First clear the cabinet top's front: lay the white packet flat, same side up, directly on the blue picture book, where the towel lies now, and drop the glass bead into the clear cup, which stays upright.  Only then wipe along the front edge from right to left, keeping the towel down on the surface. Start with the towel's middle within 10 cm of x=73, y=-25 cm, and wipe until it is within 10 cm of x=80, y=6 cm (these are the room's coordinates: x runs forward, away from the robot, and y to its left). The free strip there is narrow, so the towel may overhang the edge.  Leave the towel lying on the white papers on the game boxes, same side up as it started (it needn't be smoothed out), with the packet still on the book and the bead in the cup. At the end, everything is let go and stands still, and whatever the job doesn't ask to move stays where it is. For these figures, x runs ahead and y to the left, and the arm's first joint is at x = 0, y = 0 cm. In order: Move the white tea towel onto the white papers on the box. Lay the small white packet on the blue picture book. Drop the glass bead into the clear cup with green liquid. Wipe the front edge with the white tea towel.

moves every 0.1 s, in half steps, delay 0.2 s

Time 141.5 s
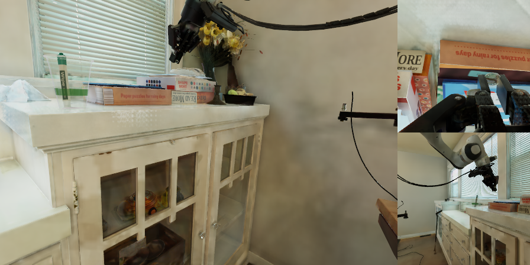C511 R478478423459586529442500419016e607410346

R443490440500490500490
R441488438500490500490
R434486431500488500490
R445486444500490500490
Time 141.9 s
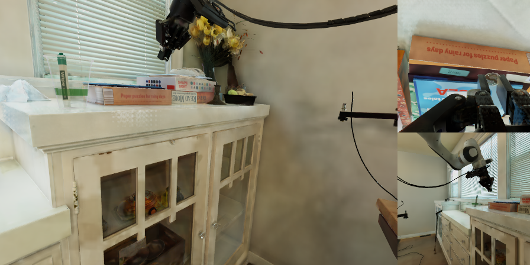C511 R470478415458586527446500416016e605411345

R443488440500490500490
R439488439500490500490
R432488429500488500490
R443488442500490500490
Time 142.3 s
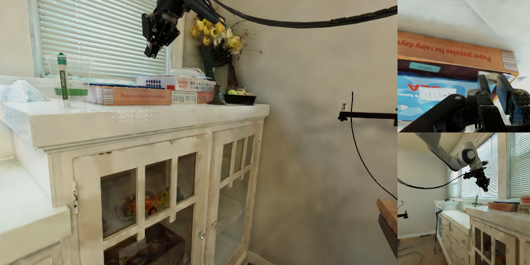C511 R462477406456587525451500413016e601413344

R441488438500490500490
R439488437500490500490
R430486429500488500490
R441486440500490500490
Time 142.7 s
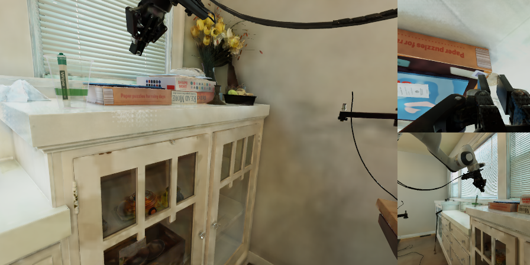C511 R455477397455587522455500410016e597416344

R439488439500490500490
R437490437500490500490
R432490431500488500490
R432496429500490500490
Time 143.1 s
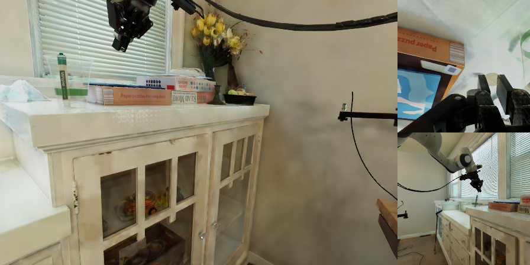C511 R447477389455587520460500408016e592419343

R434500433500492500490
R448500450
R454502457
R461504463
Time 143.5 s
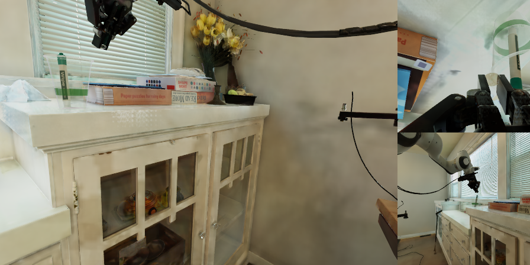C511 R439478380454587517464500407016e587424341

R465504463
R469502464
R473498466
R476496470
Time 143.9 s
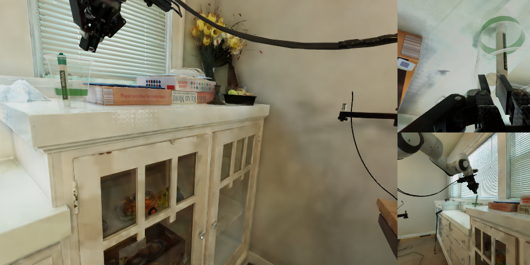C511 R435480376454587517464500407016e583428341

R478496472
R480496474
R480496474
R482496473
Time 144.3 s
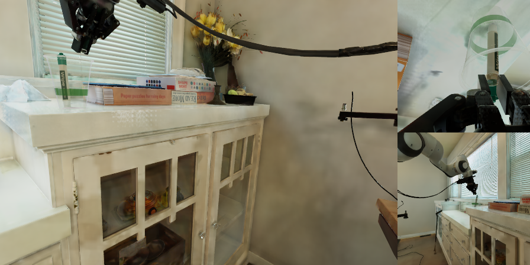C511 R432482373454587517464500407016e581430340

R484492477
R488490481
R491488483
R493488485
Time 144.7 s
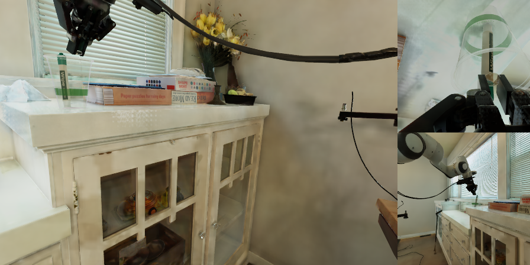C511 R431483372454587517464499407016e579432340

R495488484
R495488484
R495490486
R497494492
